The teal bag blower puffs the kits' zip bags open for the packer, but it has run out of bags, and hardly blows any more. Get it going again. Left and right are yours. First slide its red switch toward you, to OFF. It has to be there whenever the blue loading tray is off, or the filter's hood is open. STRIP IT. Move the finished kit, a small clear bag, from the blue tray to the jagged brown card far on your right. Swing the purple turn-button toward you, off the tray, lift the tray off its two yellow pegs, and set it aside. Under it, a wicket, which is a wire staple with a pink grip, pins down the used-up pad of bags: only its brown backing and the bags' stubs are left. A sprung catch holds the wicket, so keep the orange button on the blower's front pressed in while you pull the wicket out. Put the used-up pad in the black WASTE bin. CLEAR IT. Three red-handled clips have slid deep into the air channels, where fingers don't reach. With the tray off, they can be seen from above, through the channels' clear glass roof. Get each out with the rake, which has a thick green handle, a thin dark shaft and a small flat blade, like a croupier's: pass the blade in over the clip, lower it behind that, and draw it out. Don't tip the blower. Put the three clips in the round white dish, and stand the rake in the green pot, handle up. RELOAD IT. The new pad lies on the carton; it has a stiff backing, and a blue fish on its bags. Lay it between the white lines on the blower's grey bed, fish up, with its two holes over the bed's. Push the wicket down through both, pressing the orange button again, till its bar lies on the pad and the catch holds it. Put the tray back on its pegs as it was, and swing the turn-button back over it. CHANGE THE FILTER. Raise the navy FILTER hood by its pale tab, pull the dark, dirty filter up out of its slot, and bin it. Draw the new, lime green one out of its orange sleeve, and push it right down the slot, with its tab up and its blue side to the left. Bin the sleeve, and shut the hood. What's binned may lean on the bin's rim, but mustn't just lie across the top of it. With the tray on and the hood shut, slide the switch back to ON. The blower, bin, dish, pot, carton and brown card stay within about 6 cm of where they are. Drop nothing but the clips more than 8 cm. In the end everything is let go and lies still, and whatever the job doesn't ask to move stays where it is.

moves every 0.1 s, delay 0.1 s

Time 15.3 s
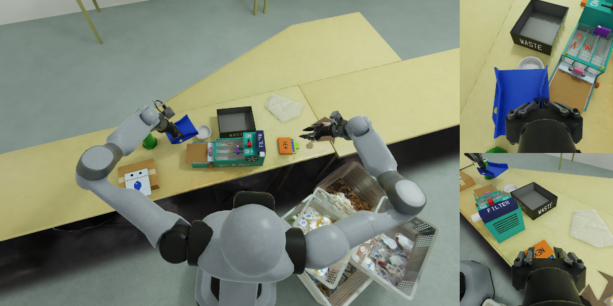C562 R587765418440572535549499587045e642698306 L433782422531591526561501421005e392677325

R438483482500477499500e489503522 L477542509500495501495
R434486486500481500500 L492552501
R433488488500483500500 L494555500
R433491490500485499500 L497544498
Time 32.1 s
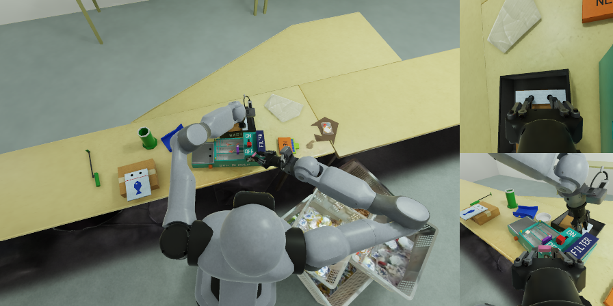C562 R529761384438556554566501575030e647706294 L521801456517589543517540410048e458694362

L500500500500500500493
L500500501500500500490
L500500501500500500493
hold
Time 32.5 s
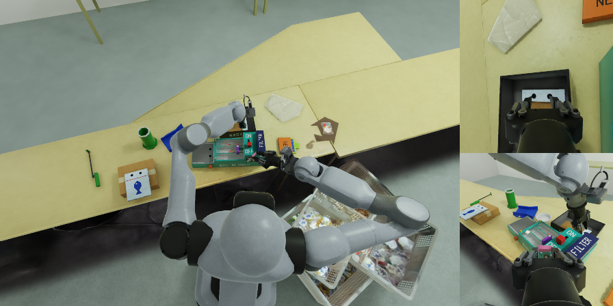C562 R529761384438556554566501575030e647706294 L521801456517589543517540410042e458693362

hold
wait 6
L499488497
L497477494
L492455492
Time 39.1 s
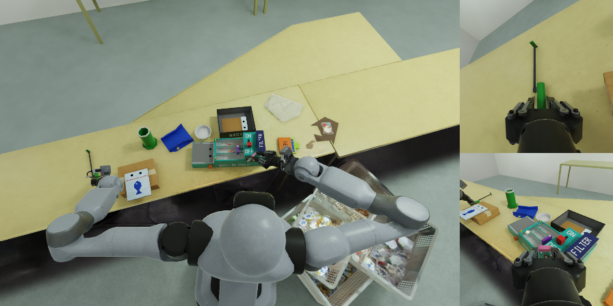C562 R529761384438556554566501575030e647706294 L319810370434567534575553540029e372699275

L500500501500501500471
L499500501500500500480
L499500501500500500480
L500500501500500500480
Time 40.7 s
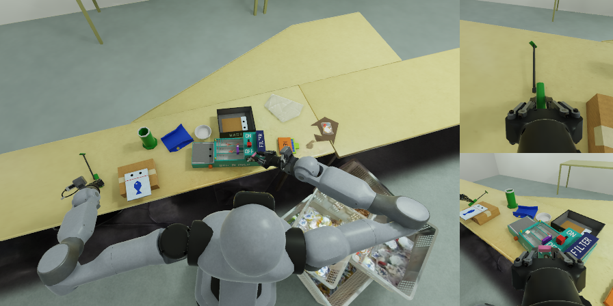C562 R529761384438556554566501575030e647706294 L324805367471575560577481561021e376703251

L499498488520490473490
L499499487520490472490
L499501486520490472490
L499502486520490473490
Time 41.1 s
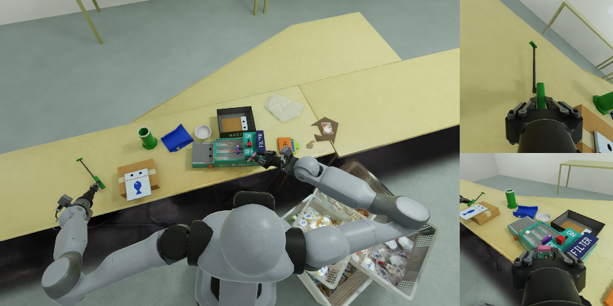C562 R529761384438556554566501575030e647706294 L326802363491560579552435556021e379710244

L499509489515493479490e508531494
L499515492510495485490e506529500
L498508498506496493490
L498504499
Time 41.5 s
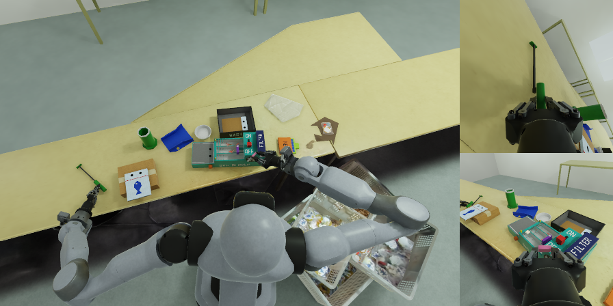C562 R529761384438556554566501575030e647706294 L326805360496548588532417546021e381719242

hold
hold
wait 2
L500502500
L500503500
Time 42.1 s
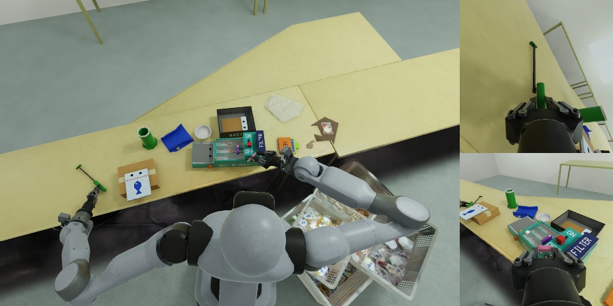C562 R529761384438556554566501575030e647706294 L326806360496547588531417546021e381720242

L500503499
L500500500
hold
hold
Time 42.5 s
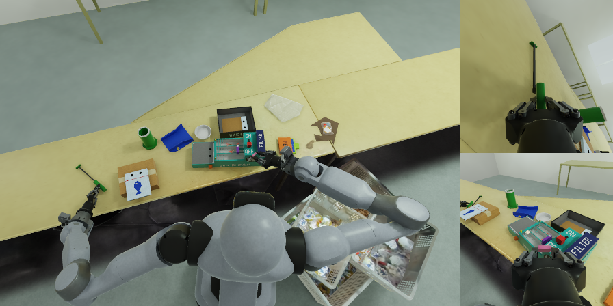C562 R529761384438556554566501575030e647706294 L326806360495547588531417546021e381720243

hold
hold
L500500500500500500514
L500500500500500500510
L500500500500500500507
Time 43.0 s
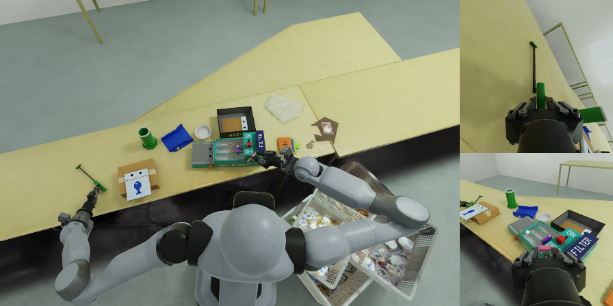C562 R529761384438556554566501575030e647706294 L326806360495547588531417546029e381720242

hold
L500501502496499505500
L499502504491498510500
L501500507489498513500
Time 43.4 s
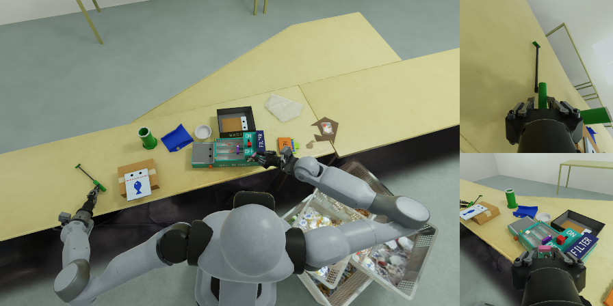C562 R529761384438556554566501575030e647706294 L325807360491551586534421551029e381718242

L502499507488498514500
L503499506487498514500
L503499506487498514500
L504499506487499514500
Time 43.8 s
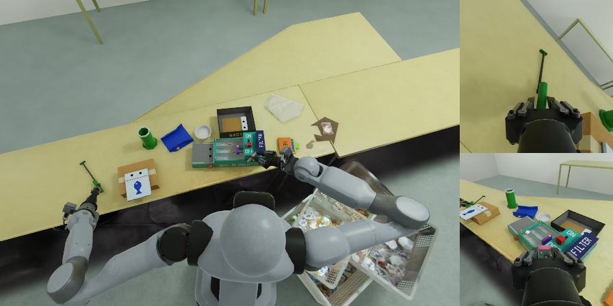C562 R529761384438556554566501575030e647706294 L324809362474565571546444569029e379711242

L504499505487499514500
L502499505488499514500
L502499505488499514500
L501500505487499515500
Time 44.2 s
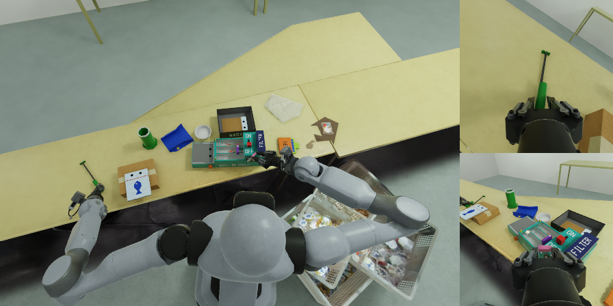C562 R529761384438556554566501575030e647706294 L323810362457571556553470579029e377707248

L502500505487500515500
L502501504488500513500
L501503501489499512500
L501502502494500507500
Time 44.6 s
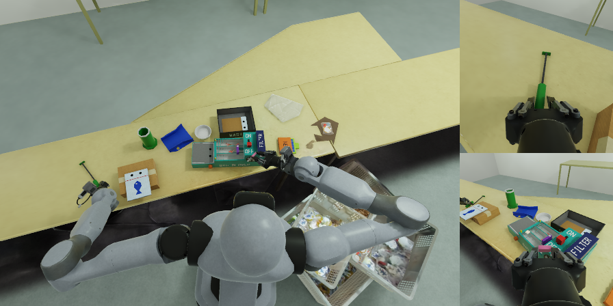C562 R529761384438556554566501575030e647706294 L323810363444571543555493583029e374704256

L503501502
L500501499500500500470
L500500499500500500470
L500500499500500500481
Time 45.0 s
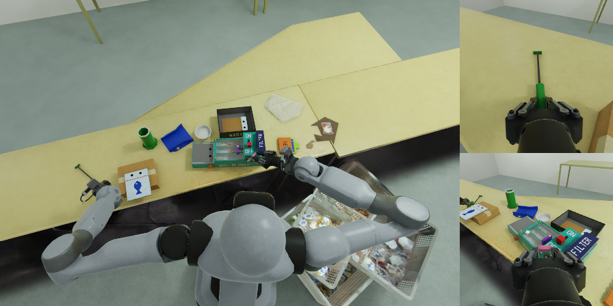C562 R529761384438556554566501575030e647706294 L323810364442570541556498583020e374703259

L500500499500500500480
L500500500500500500480
hold
L500489500
L500478500
L505459503501503500490
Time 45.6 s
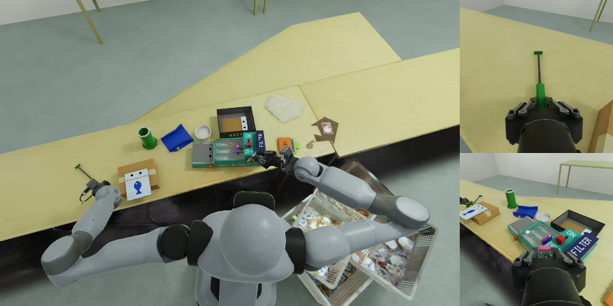C562 R529761384438556554566501575030e647706294 L323808363442571540556499583020e374703256

L511446505501506500490
L525444508503514500490
L540448511503522500490
L552462508501528500490
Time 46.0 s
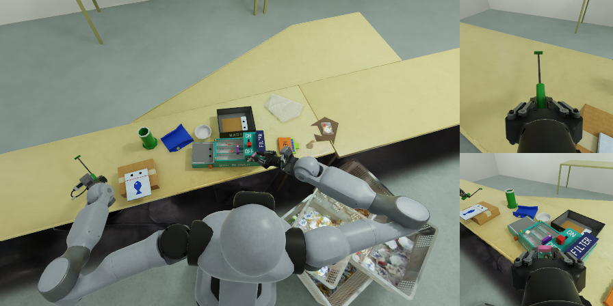C562 R529761384438556554566501575030e647706294 L333787364451571551571499570020e380703241

L558469510502532501490
L560476506501533500490
L560478506501533500490
L557479509501533501490
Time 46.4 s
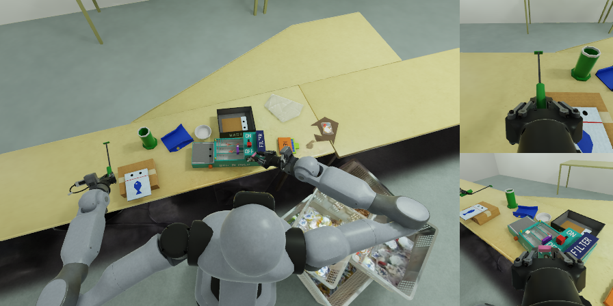C562 R529761384438556554566501575030e647706294 L358777368482570569596498528020e384699231

L556482509500533501490
L553486513500533501490
L551489517500533501490e487505524
L548494520500533501490e484511534
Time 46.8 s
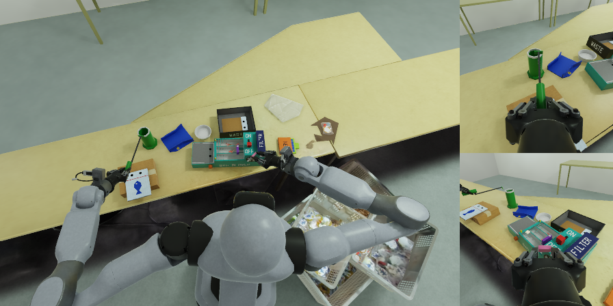C562 R529761384438556554566501575030e647706294 L382772371517571569597499477020e382695237

L547495524501533501490
L545500527500533501490
L543505529499533502490
L540510532499533502490e488509577
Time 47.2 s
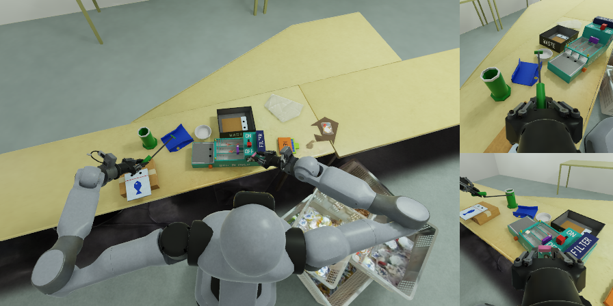C562 R529761384438556554566501575030e647706294 L402773381547572552574499433020e375698259

L539512533499533502490e495508585
L536516537499533502490
L535519539499533503490
L528525536499528503490
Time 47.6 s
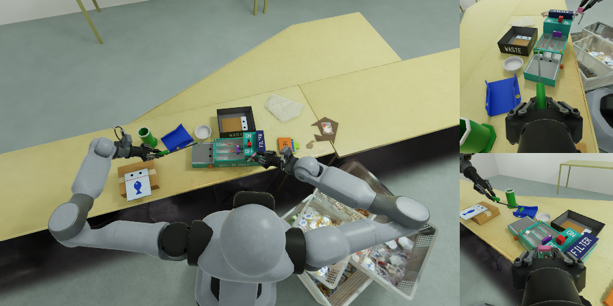C562 R529761384438556554566501575030e647706294 L416778392563573525538499408020e374700289

L523529531498523503490e535501584
L511531518498513502490e527499556
L500527511500505502490
L494516503
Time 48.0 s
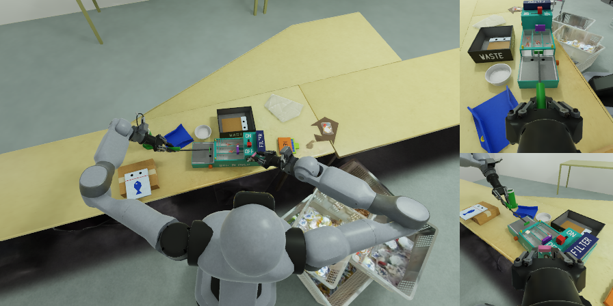C562 R529761384438556554566501575030e647706294 L424790403566575506510499401020e383702318

L499506501
L501499502
L501499501
L501499501
L502499501
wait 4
L506500501
L511500501
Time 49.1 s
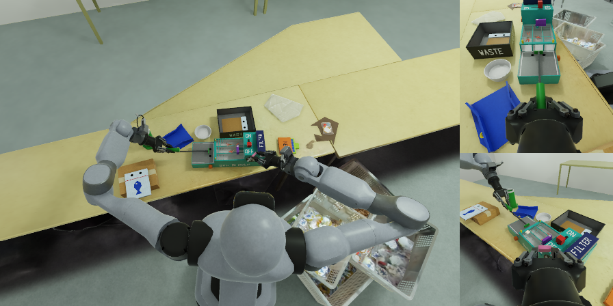C562 R529761384438556554566501575030e647706294 L425791403566575506510499401020e384702320

L514501500499501501490
L514501500
L508501500e501492502
L501501499e500493501
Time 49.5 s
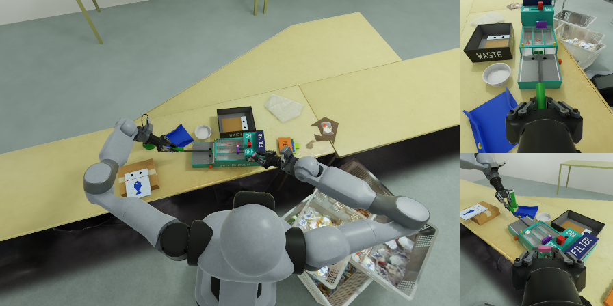C562 R529761384438556554566501575030e647706294 L430791404565575505509498400020e385702321

L502501498
L508500500
L510500499
L509501499
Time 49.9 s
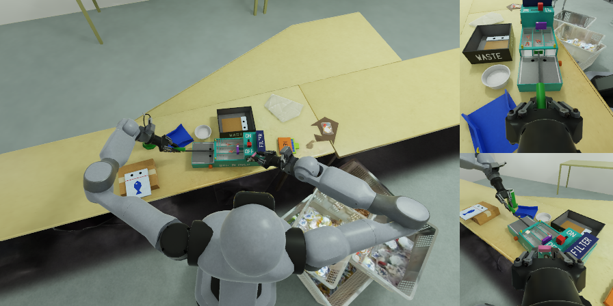C562 R529761384438556554566501575030e647706294 L432791404565576505509498400020e385700321

L505501499
hold
hold
hold
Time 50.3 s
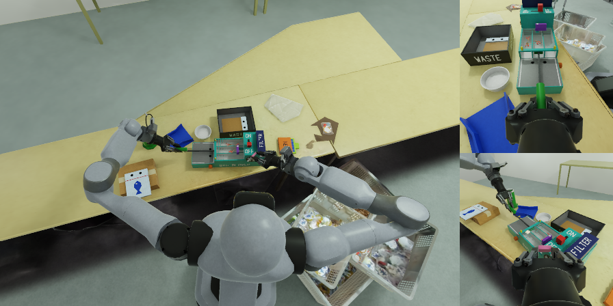C562 R529761384438556554566501575030e647706294 L434792404565576505509498400020e385700321

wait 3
L512499500500499499490
L524498500500499498490
L542498498
L553499499
L554498499
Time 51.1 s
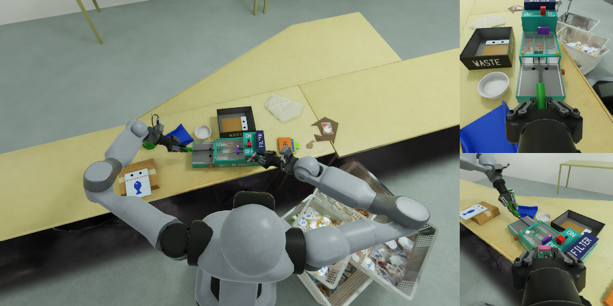C562 R529761384438556554566501575030e647706294 L445792404566575506511498401020e386700322

L545498498501502498490
L530499499
L519499498
L509500499
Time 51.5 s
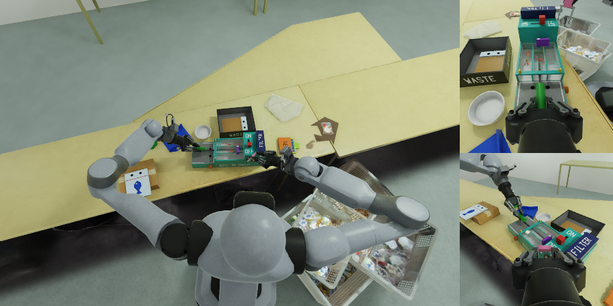C562 R529761384438556554566501575030e647706294 L461792405567574505510499400020e388699325

L504499500e502496503
L502501500500500504490
L501503500500500509490
L499499499500500506490
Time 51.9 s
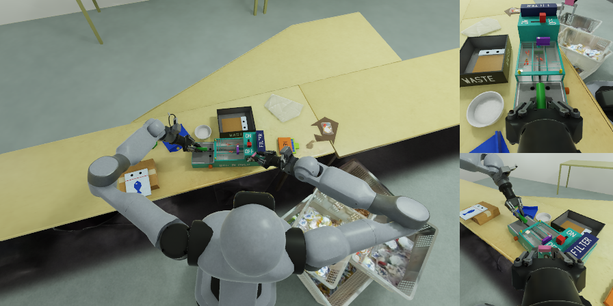C562 R529761384438556554566501575030e647706294 L462792405562578506510499401020e388698326

L493499499
L476501499
L464501500
L456501501
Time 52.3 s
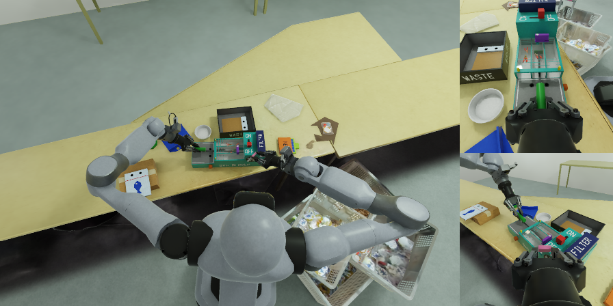C562 R529761384438556554566501575030e647706294 L455792404561579505510499400020e387697324

L455500501500499501490
L454500501
L454500501500499502490
L456500501
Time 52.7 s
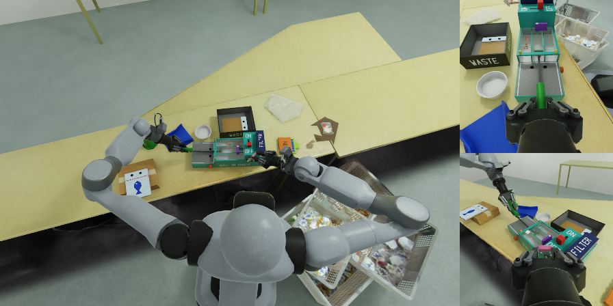C562 R529761384438556554566501575030e647706294 L440791404560580505510499400020e385697321

L459499501
L462499501500499502490
L465500500
L469499500
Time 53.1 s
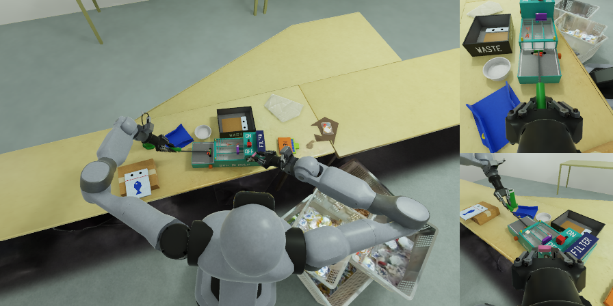C562 R529761384438556554566501575030e647706294 L423790403558581505509499400020e384697320

L471500500500499501490
L490500503500499499490
L508499506500500496490
L522502515500501495490e514502521
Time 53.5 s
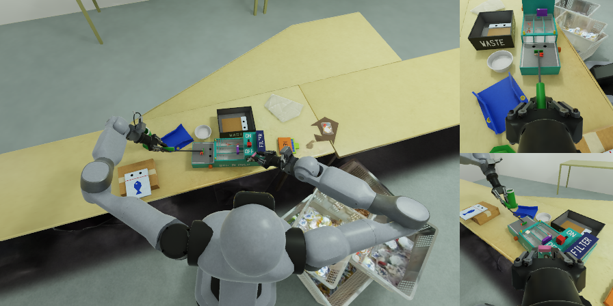C562 R529761384438556554566501575030e647706294 L418790404560580505510499401020e386698322

L527506524500500495490e521504528
L523509522
L518509519499500498490
L509505511
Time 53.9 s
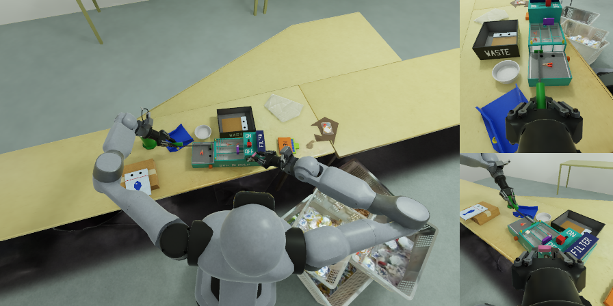C562 R529761384438556554566501575030e647706294 L429792414564577505510498400020e392700330

L502502504
L502500500
L508500500
L510499500
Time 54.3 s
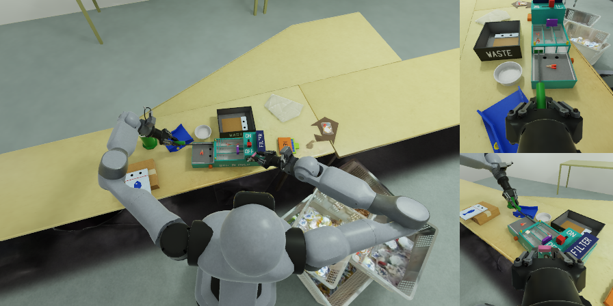C562 R529761384438556554566501575030e647706294 L431793415564576505510498401020e394701333

L510499500
L506499499
L502500499e500494500
Le500495500
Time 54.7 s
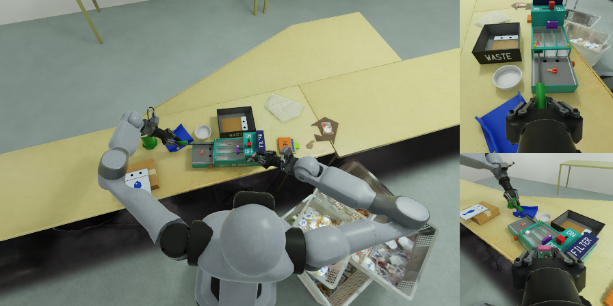C562 R529761384438556554566501575030e647706294 L433792415565576505510498401020e394700333

hold
hold
hold
L510496500
L519493500
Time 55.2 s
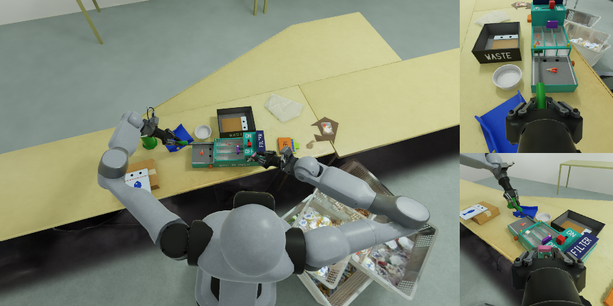C562 R529761384438556554566501575030e647706294 L434792415564576505510498401020e394699333

L535495499501501499490
L545500498
L544502497499501498490
L537501497
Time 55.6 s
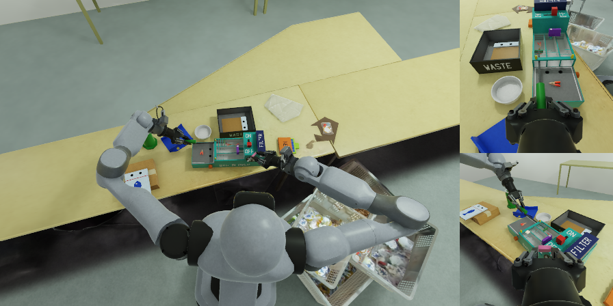C562 R529761384438556554566501575030e647706294 L450791416565575505510499400020e394697333

L523501498
L517500498
L508498500
L504498500
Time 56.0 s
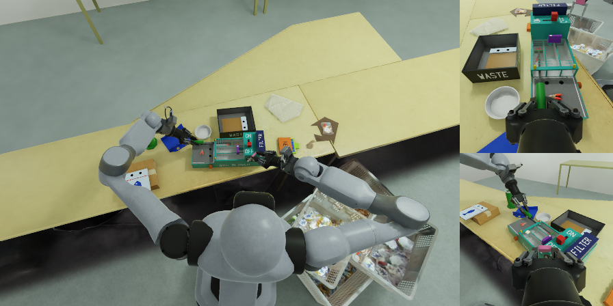C562 R529761384438556554566501575030e647706294 L457792415566575505509498400020e396696335

L502500500500499504490
L503502500500499509490
L499500498500501506490
L494500498
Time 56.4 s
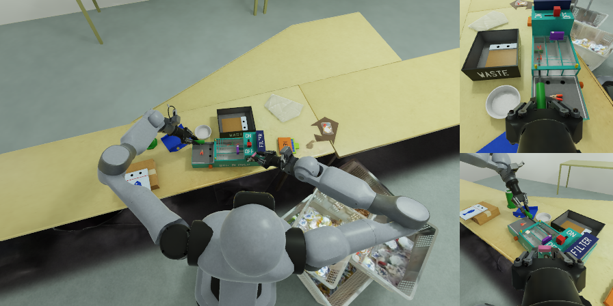C562 R529761384438556554566501575030e647706294 L457791416560580505510499400020e396695335

L477502499
L466501499
L457502500500499502490
L456502500
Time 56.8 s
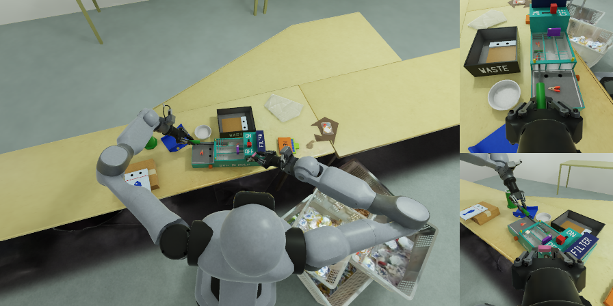C562 R529761384438556554566501575030e647706294 L448791415560580505509499400020e395695334

L456501500
L455502499499498502490
L459501499
L464500499
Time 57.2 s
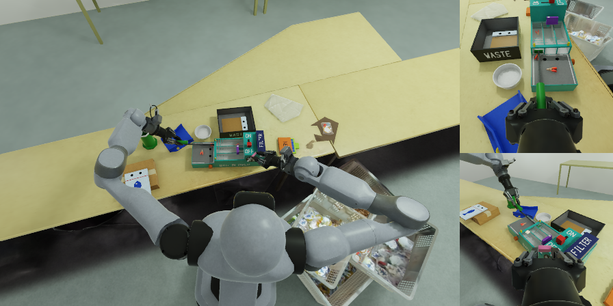C562 R529761384438556554566501575030e647706294 L430791415558581505509499400020e393696332

L466500498500499502490
L467500498
L470499497
L472500498500499501490
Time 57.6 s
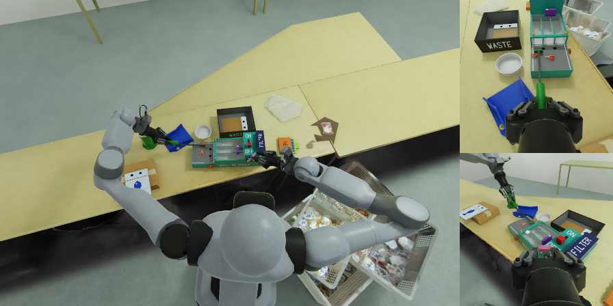C562 R529761384438556554566501575030e647706294 L418790413556582505509499400020e393697331

L491499500500499499490
L509499500500500496490e503499503
L525503500500500495490e505499505
L530508500499500496490
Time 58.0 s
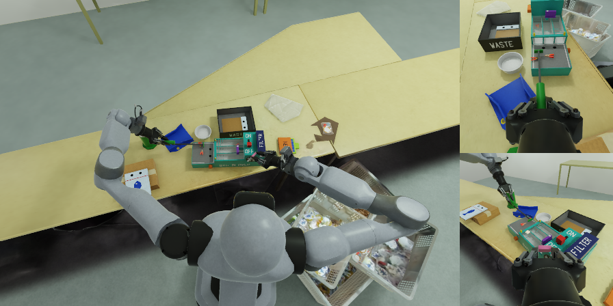C562 R529761384438556554566501575030e647706294 L418790414559580506510500401020e393697332

L530507500499501496490
L526508500499501497490
L514505500
L506502499
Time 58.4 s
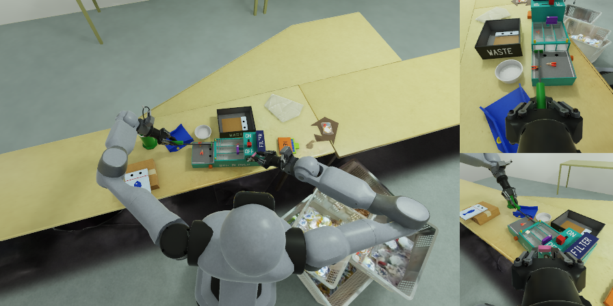C562 R529761384438556554566501575030e647706294 L428792415563578505509499400020e394698333

L505500499
L509500499
L510500499
L510500499
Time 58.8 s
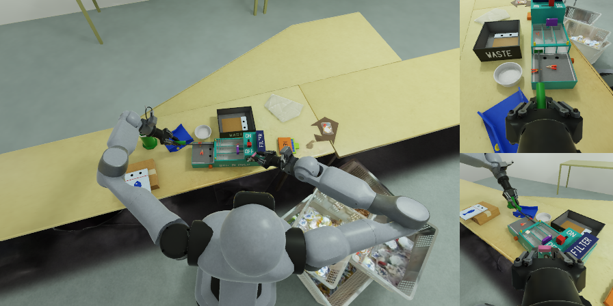C562 R529761384438556554566501575030e647706294 L432792415563577505509499400020e395697334

L505500499
hold
hold
hold
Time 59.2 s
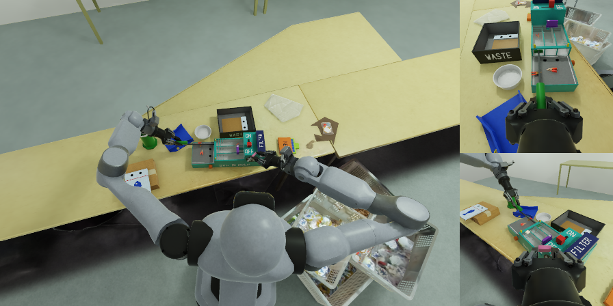C562 R529761384438556554566501575030e647706294 L433792415563577505509499400020e395697334

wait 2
L510498500500500499490
L521495500501499497490
L538496500
L549498499
L557498498
